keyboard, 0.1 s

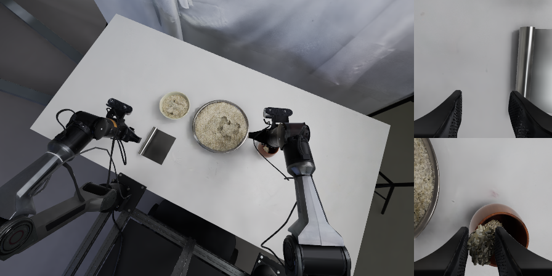R 220 663 180, 5 97 23, 99 -2 -11, 21. L -294 672 210, 2 97 24, 90 9 -43, 37. Camera 786, 0 96 26, 100 0 0

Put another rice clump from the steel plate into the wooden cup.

R> d4 f9 s2 k2 x7
